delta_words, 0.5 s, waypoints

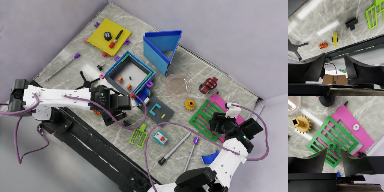R 373 819 75, 0 79 61, 100 2 -2, 55. L -176 766 102, 0 100 -4, 42 -3 -91, 70. Camera 883, 0 97 25, 100 0 0

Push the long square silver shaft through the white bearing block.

R right 0 tipaway 0 open 1 L down 3 away 2 tipaway 1 close 1
